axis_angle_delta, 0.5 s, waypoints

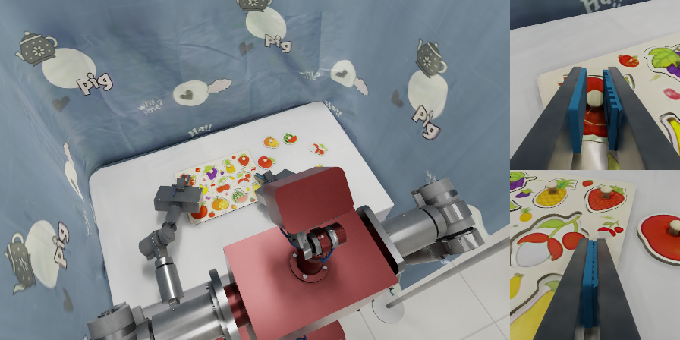R 455 -105 22, 82 27 -51, 31 -95 -1, 0. L 541 141 29, 81 -36 -46, -42 -91 -2, 11. Camera -124 166 1116, 48 -21 -85, -38 -92 2

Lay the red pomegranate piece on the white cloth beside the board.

right position: 0.0 0.0 0.0; rotation: -0.72 -0.56 0.41 0.1
left position: -0.1 0.0 1.8; rotation: 0.35 0.70 -0.62 0.5; gripper: 0.0
